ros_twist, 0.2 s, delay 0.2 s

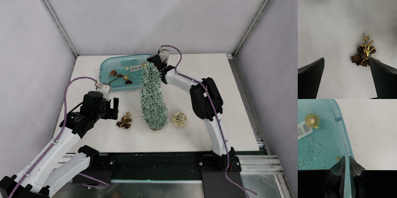R 521 -19 91, 81 -4 -58, -15 -98 -14, 8. L 231 231 154, 73 -13 -67, -17 -99 0, 83. Camera -125 11 855, 51 3 -86, 1 -100 -3

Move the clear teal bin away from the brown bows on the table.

right_twist: {linear: {x: 0.004, y: -0.005, z: -0.001}, angular: {x: -0.01, y: 0.01, z: -0.01}}
right_gripper: {position: 0.000}
left_twist: {linear: {x: 0.000, y: 0.000, z: 0.000}, angular: {x: 0.00, y: 0.00, z: 0.00}}
left_gripper: {position: 0.084}
